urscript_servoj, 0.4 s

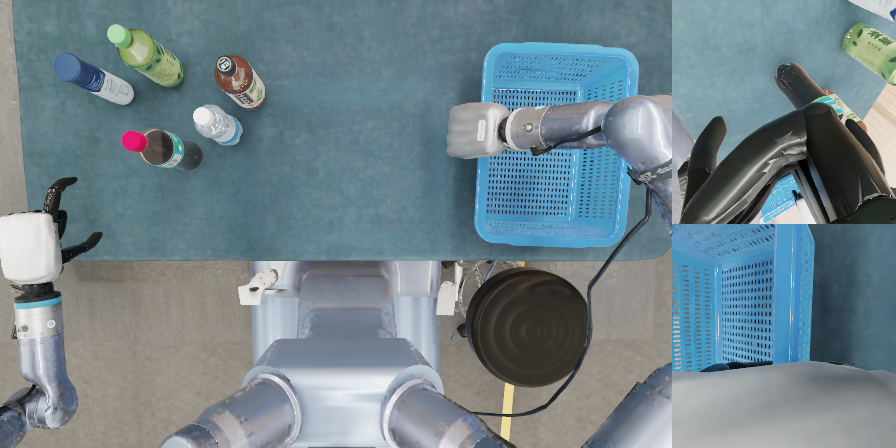R joints 56 -74 45 -54 -52 -62 -88, 411 -246 119, -20 -56 -80, -2 82 -57, 4, tips -6 103 101, -23 115 129, -27 83 82, -42 84 70, -57 82 62. L joints 1 -64 1 -93 88 91 4, 281 444 191, 45 -42 -79, 88 5 47, 95, tips 21 74 135, 32 156 133, 32 80 80, 44 82 66, 61 82 59. Camera 312 8 845, -7 2 -100, 3 -100 -2
servoj([0.9803, -1.2899, 0.7921, -0.9350, -0.8997, -1.0891, -1.5304]) # right
rq_move(246) # right
set_thumb([-0.006, 0.103, 0.101]) # right
set_index([-0.023, 0.115, 0.129]) # right
set_middle([-0.027, 0.083, 0.082]) # right
set_ring([-0.042, 0.084, 0.070]) # right
set_little([-0.057, 0.082, 0.062]) # right
servoj([0.0183, -1.1119, 0.0129, -1.6225, 1.5389, 1.5963, 0.0633]) # left
rq_move(0) # left
set_thumb([0.021, 0.074, 0.135]) # left
set_index([0.032, 0.156, 0.133]) # left
set_middle([0.032, 0.080, 0.080]) # left
set_ring([0.044, 0.082, 0.066]) # left
set_little([0.061, 0.082, 0.059]) # left

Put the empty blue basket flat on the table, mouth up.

servoj([1.0214, -1.4014, 0.7814, -0.7846, -0.9125, -1.0943, -1.5894]) # right
rq_move(255) # right
rq_move(2) # left
set_thumb([0.021, 0.073, 0.135]) # left
